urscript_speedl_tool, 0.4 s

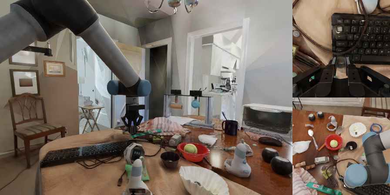R -78 264 817, 0 100 0, -91 0 -41, 17. Camera 354, 0 9 100, 100 -2 0

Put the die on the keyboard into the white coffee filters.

speedl(in_tool([0.139, -0.023, -0.102, 0.00, 0.00, 0.00]), a=5)
rq_move(255)
